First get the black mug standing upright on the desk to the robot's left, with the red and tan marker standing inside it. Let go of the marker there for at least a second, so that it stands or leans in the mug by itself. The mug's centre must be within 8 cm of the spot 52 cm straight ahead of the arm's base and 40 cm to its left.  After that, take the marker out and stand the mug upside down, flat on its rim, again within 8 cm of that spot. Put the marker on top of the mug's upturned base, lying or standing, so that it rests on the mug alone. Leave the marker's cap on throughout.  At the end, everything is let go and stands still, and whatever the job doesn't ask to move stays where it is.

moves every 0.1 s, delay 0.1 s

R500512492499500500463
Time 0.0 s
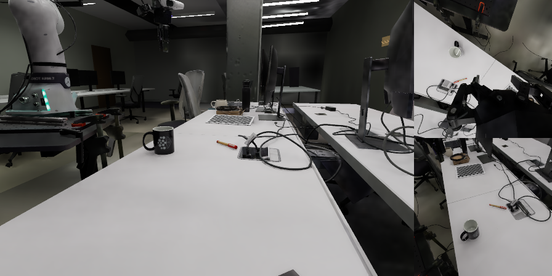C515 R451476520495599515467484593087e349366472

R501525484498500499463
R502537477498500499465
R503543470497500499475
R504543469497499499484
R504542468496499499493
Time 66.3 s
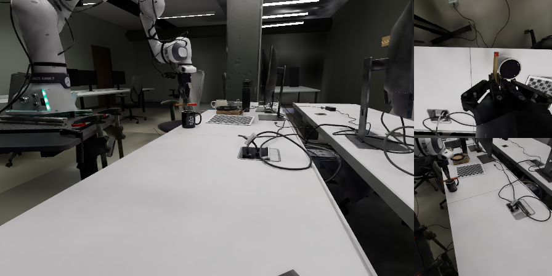C515 R468539577501600500522499598012e412401502

R509511533
R508516526
R508518521
R507519518
R506519517
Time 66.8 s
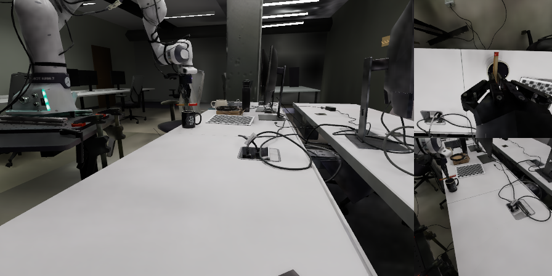C515 R469540587501600501522499598012e413406508

R505517515
R505517512
R505516510
R505517508
R505516507
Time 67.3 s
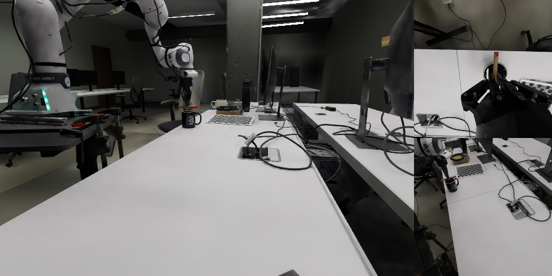C515 R469544589501600501522499597012e414410510

R505513506
R505511506
R505509506
R504508506
R504507506
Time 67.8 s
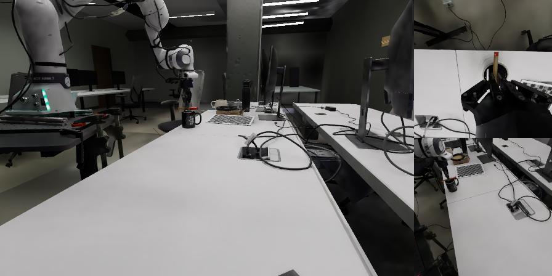C515 R469546590500600501523499597012e414412511

R504507506
R503507505
R502506504
R501503502
hold
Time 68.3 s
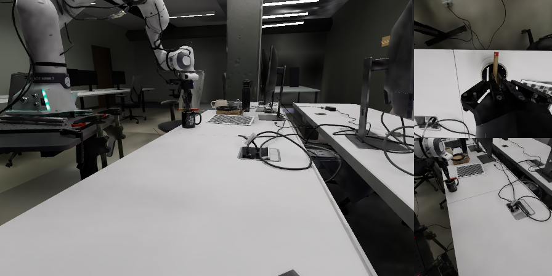C515 R470548591500600500523500597012e414414512

hold
R500498499
R499498498
R499499498
R498499498
R498499498
R498499498
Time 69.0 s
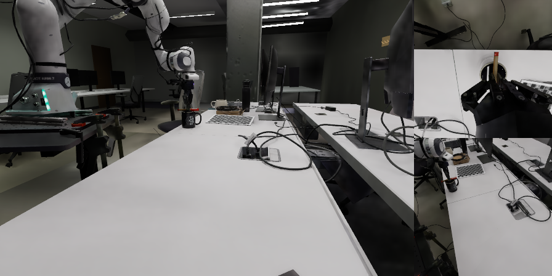C515 R470548592500600500524500597012e415415513

R498499498
R499499498
R499499498500500501530
R499499498500500500530
R499498498500500500529
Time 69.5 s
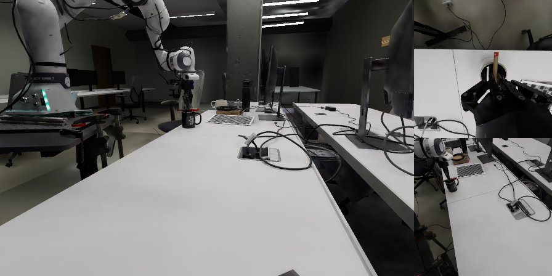C515 R470548592500600500523500597016e415415513

R499498499500500500521
R499498499500500500512
R499498499
R499486499
R500475499
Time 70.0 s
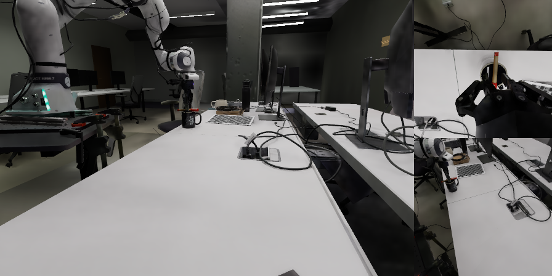C515 R470548591500600500523500597041e414414512

R499461499
R498451500
R497449499
R496451499
R495460498
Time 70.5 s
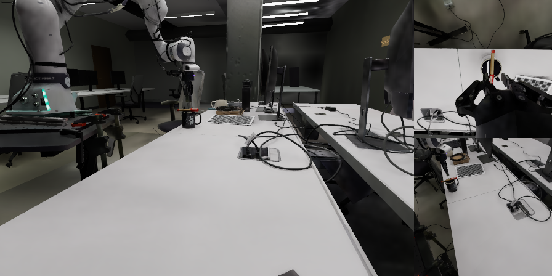C515 R471534592501600500523500597041e412407510

R495468499
R496481499
R496492500
R497499501
R498501501
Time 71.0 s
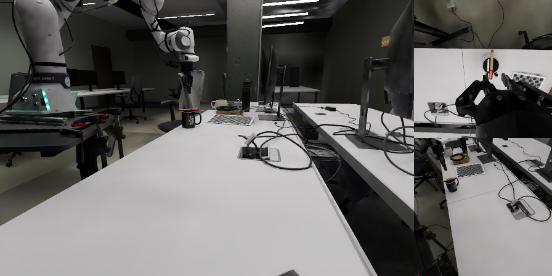C515 R470524591501600499523500597041e408400507

R499501502
R500500503
R500500503
R500501503
R500501502
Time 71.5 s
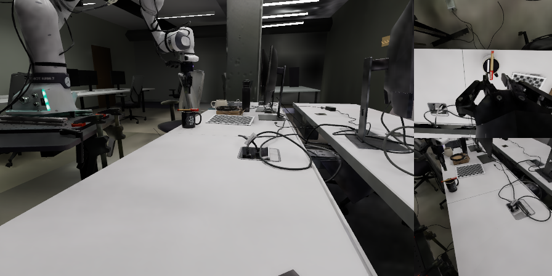C515 R470524591500600500523500597041e408400507

R500502502
R500502502
R501502501
R501502501
R501502501
R501501501
R501501501
R501500502
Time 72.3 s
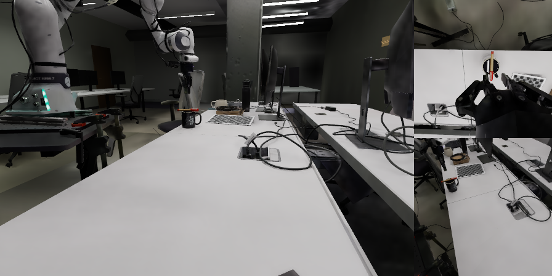C515 R470524591500600500523500597041e409400507

R502500502
R502500502
R502500502
hold
hold
hold
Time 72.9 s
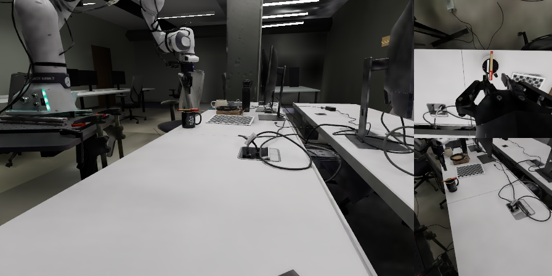C515 R470524591500600500523500597041e409401507

done
